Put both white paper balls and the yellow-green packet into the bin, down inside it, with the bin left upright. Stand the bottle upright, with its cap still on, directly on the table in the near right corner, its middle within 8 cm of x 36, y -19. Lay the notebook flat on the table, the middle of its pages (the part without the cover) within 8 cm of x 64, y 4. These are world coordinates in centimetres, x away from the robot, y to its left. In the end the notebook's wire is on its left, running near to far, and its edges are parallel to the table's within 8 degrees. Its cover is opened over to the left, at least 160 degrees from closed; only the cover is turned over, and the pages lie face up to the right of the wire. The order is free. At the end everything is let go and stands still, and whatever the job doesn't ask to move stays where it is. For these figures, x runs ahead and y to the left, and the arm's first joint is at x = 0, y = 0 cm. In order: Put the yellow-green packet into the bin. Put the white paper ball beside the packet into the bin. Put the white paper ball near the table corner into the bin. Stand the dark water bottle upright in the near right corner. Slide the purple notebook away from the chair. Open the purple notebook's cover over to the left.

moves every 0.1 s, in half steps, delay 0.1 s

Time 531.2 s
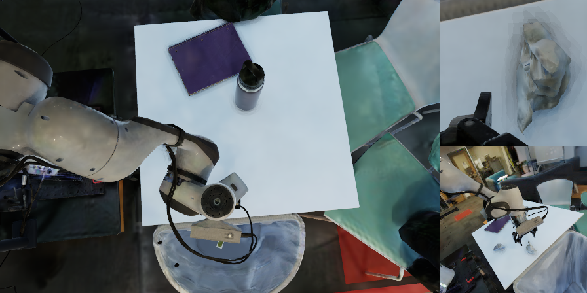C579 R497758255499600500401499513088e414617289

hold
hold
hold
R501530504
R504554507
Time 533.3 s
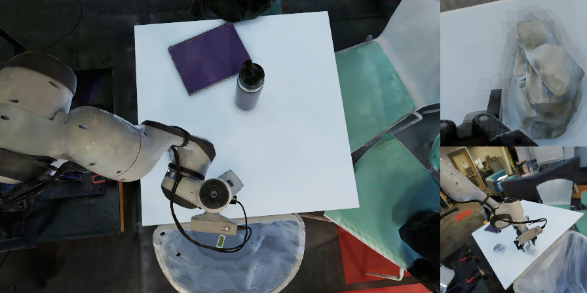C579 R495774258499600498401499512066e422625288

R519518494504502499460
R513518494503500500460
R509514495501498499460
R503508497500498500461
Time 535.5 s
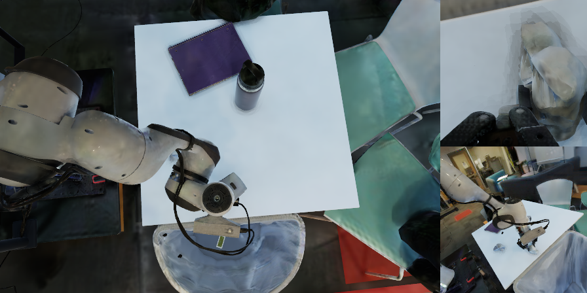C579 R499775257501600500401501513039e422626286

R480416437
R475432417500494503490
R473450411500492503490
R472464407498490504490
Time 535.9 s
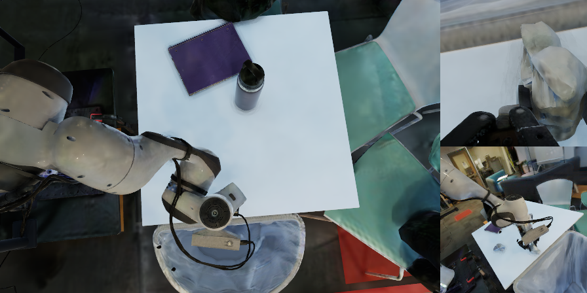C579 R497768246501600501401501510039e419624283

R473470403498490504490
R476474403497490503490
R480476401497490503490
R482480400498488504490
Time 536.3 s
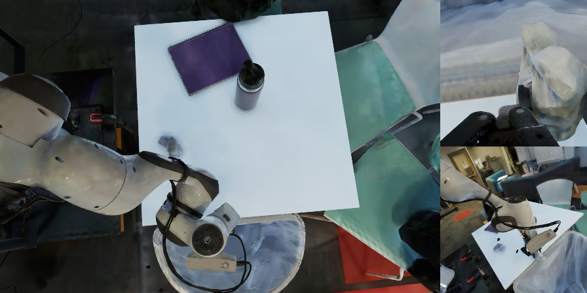C579 R493766232502600501400502506039e418624277

R482484400498488504490
R483484399498488504490
R484500403498490504490
R486514407498490504490
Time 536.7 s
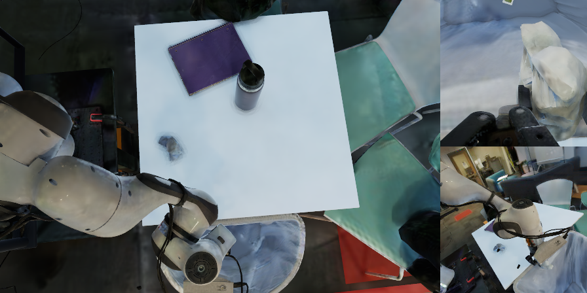C579 R490766217502600501400502501039e417627271

R490524415498490504490
R496548439498492504490
R502558463498494504490
R507560480
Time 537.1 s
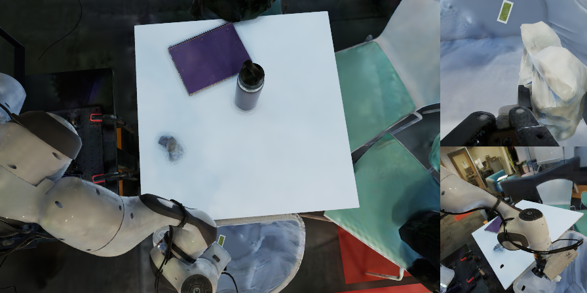C579 R487774207501600501400501498039e419633265

R512552486
R513528488
R513518488
R512510486
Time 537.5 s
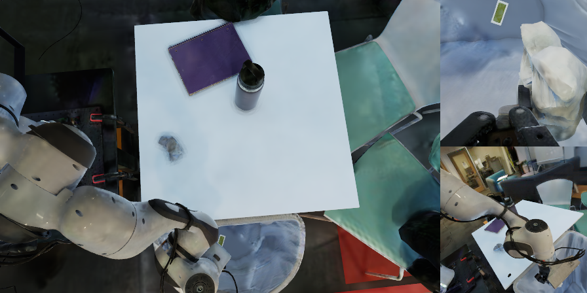C579 R487783207499600501400499497039e422639263

R512506486
R510506488
R509504489
R509504489
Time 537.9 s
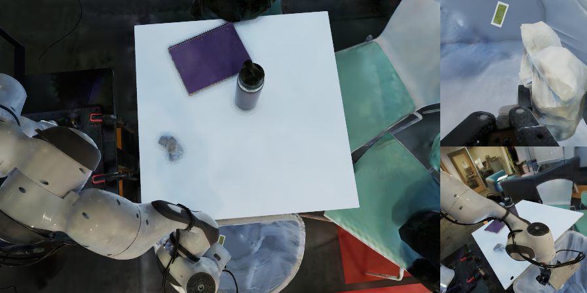C579 R488787207499600501400499497039e423642262

R509502489
R509502489
R510496491
R510490491499500499532
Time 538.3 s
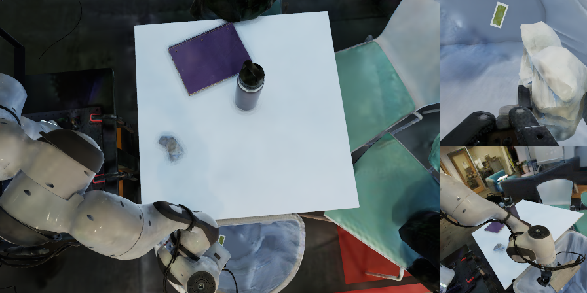C579 R487790207499600501400499497039e424644261

R510486491499500499532
R510482491499500499532
R510482491497500500524
R509482492497500500515
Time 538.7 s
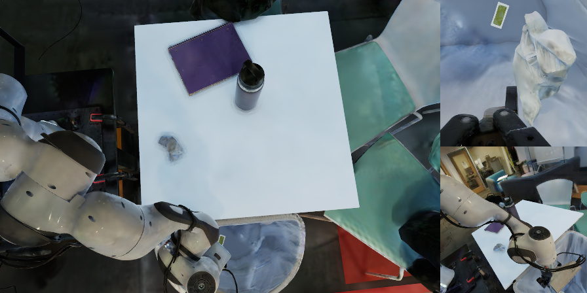C579 R488790207500600501400500497064e424644261

R507484493497500500507
R502486496
R497490500
R494492500
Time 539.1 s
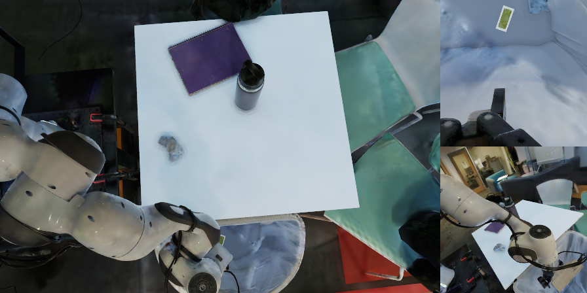C579 R490789206501600500400501497071e424644261

R493492501
R494492503
R494494503
R493496504
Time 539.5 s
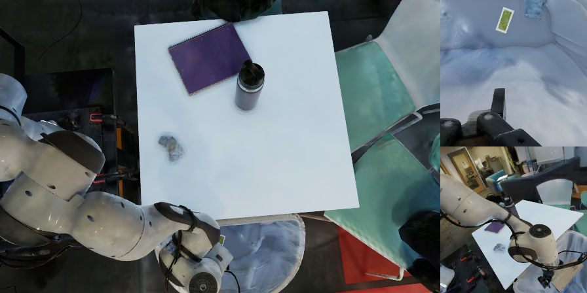C579 R490788205501600500400501497071e424644261

R491498505
R493498504
R493498504
R496498501
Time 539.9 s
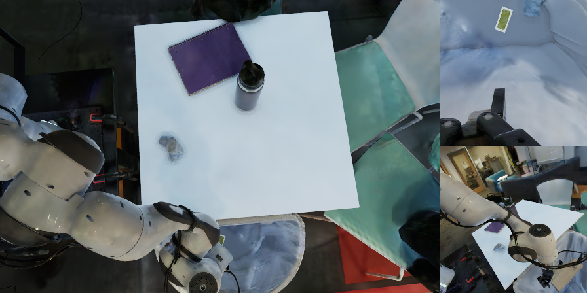C579 R489788206500600500400500498071e424643261

hold
hold
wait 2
R501472501
R500442500
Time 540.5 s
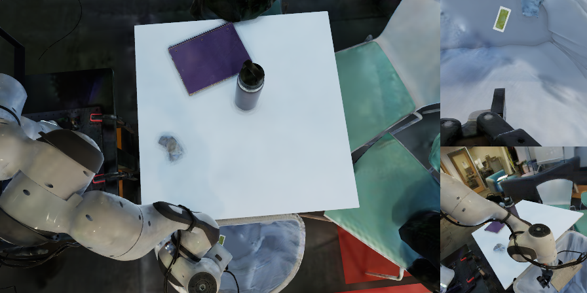C579 R489788206500600500400500497071e423642262

R500400500
R499368501
R492352518501498499517
R486352535501494499517
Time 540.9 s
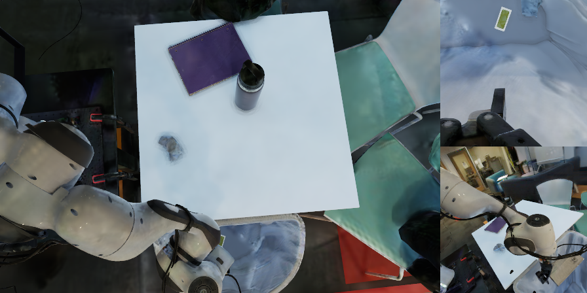C579 R490772205500600500400500497074e419634265

R476392563501490499513
R468434584500486500505
R462468595500484500500
R463490599500484500500
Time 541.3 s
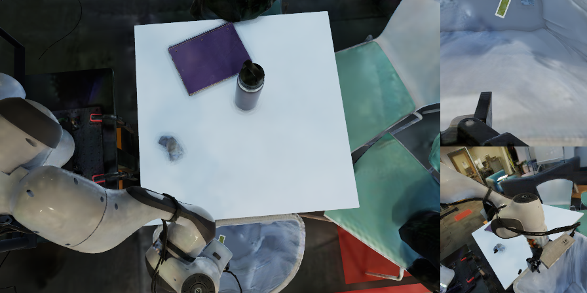C579 R486758215499600501400499491087e412622271

R467498595499484499500
R470498592499484496500
R473498592497482494500
R476496592497482494500
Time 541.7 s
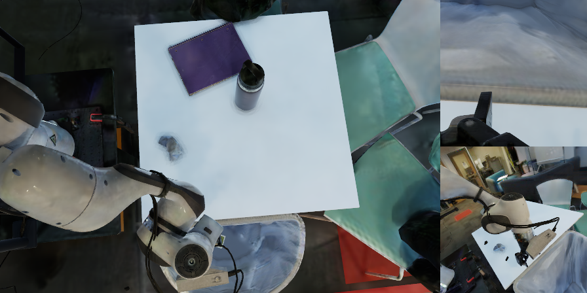C579 R481758230497600501402497483087e408616277

R476494592499482493500
R487492563498488491500
R489492562498488491500
R487492566496486493500
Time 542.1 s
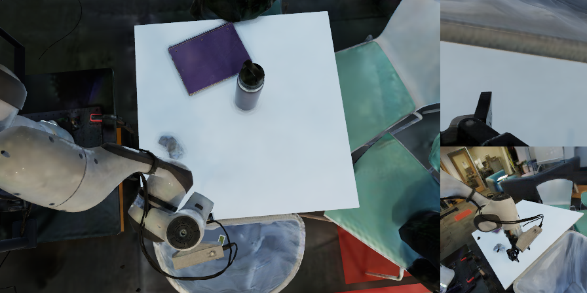C579 R476758242497600501403497475087e404612281

R484494577497484494500
R483494588497484494500
R483494591499484493500
R483492591499484493500
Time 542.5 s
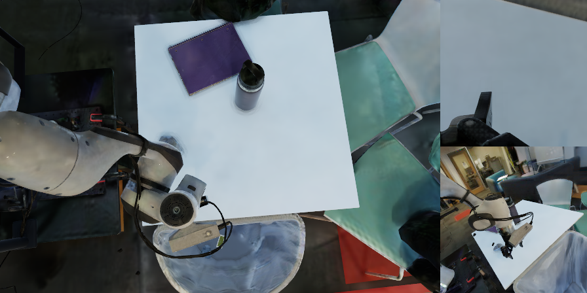C579 R472759255496600501406497467087e401609285

R493492561498488491500
R493490561498488491500
R493492563498488491500
R489492577499486493500
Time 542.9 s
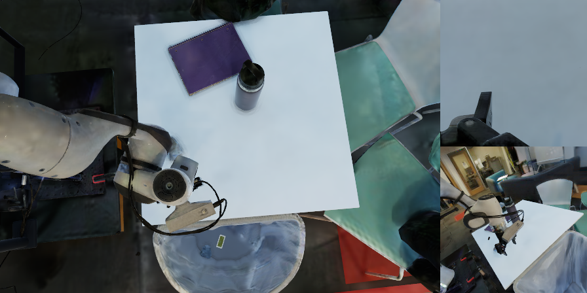C579 R468759266497600501408497461087e398606289

R496492558499490493500
R497492562499488493500
R494492565499486493500
R492494578499484493500
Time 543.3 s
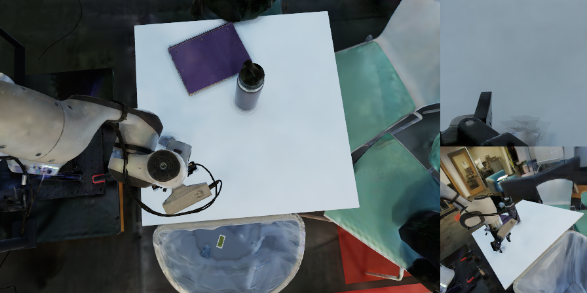C579 R465759277496600500411497455087e395604292

R490494587499484493500
R492492586500486492500
R494492576500486492500
R499490561500488492500
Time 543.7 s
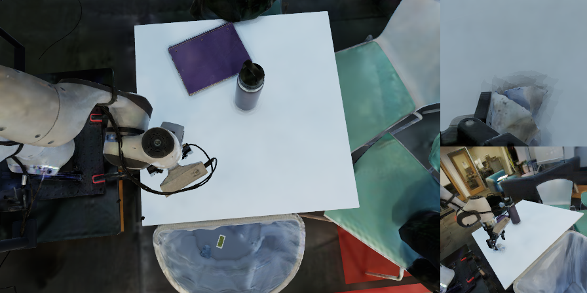C579 R460759290496600500415497448087e393603295

R505490538500494492500
R511490530499494490500
R513492526500496492500
R513494526499496493500
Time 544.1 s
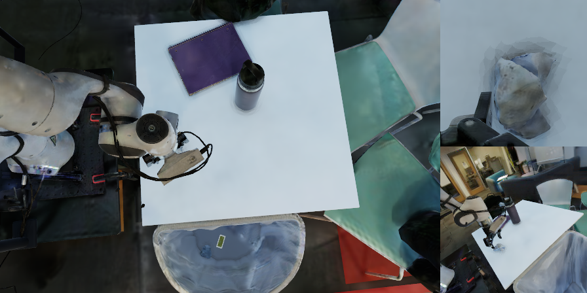C579 R458759296497600500417497444087e391602297

R514494528499496493500
R516494526500496492500
R516492523500496492500
R516492521500496492500
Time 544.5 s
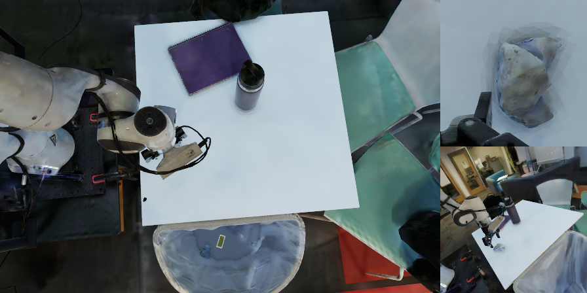C579 R457759299497600500418497442087e390602298

R516492521500496492500
R519492518500498492500
R521492511502500493500
R522492507502500493500
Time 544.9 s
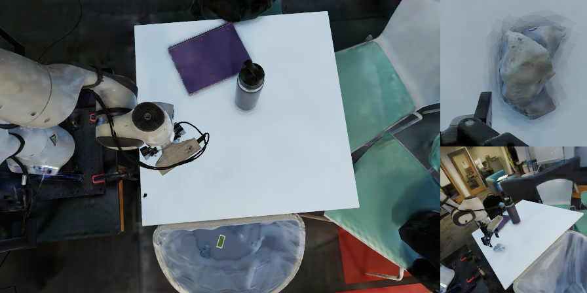C579 R456759301497600500419497441087e390602298

R522492504502500493500
R522494504502500493500
R522494504502500493500
R520494504
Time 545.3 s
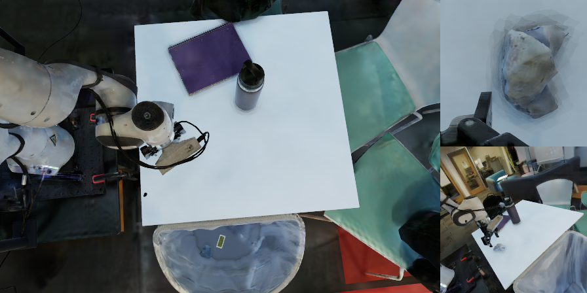C579 R457759302498600500419498441087e390602299

R515496502
R510498499
R507500499
R504500499
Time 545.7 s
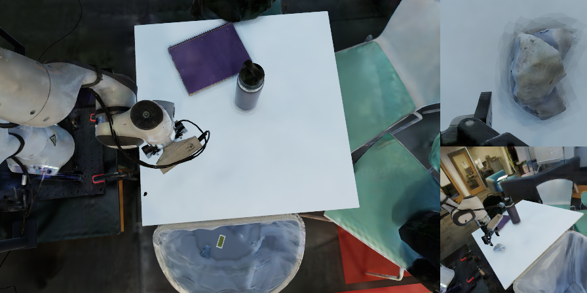C579 R458758302500600500419500441087e390602299

R503502500
R503502500
hold
hold
hold
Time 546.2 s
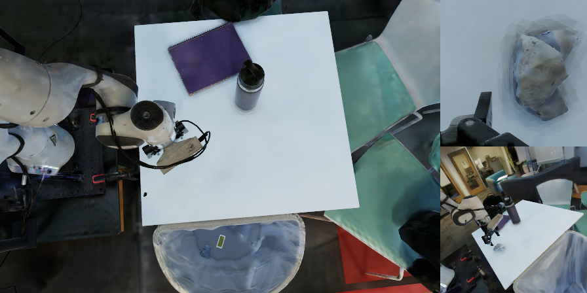C579 R459758302500600500419500442087e390602298

hold
R500532503
R498556507
R500562508
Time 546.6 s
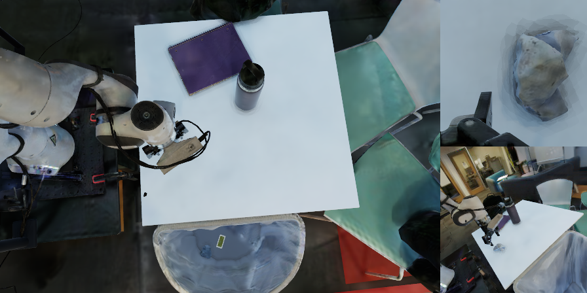C579 R459759302500600500419501441087e392603298

R501568507
R504564507
R507558505
R506552503
